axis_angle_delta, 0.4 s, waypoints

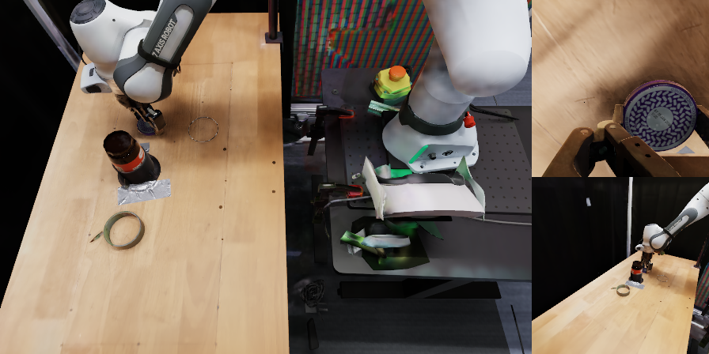R 663 -24 10, -1 0 -100, -82 58 0, 67. Camera 322 485 745, 3 -45 -89, -100 -6 -1

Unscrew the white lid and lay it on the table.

position: 0.0 0.0 0.0; rotation: 0.71 -0.50 -0.49 0.5; gripper: 8.7
